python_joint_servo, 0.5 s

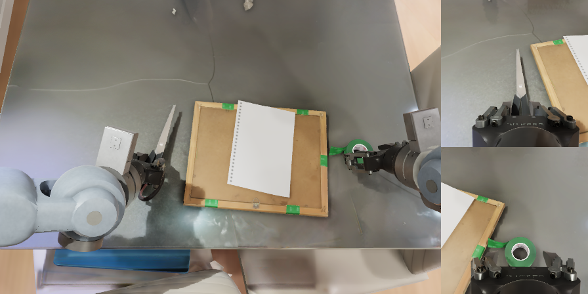R joints 48 58 -109 92 118 -18 12, 597 -104 31, 43 29 -85, 56 -83 0, 73. L joints 144 15 -84 -130 -116 6 -54, 435 272 44, 59 3 -81, 5 -100 0, 30. Camera 133 52 867, 41 12 -91, 34 -94 3
right.servo_j([0.831, 1.005, -1.896, 1.610, 2.053, -0.308, 0.202])
right.gripper.move(0.073)
left.servo_j([2.511, 0.263, -1.473, -2.264, -2.025, 0.102, -0.946])
left.gripper.move(0.030)

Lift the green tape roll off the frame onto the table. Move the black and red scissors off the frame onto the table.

right.servo_j([0.894, 0.986, -1.884, 1.649, 2.081, -0.349, 0.214])
left.servo_j([2.540, 0.266, -1.453, -2.243, -1.992, 0.079, -0.918])
left.gripper.move(0.000)
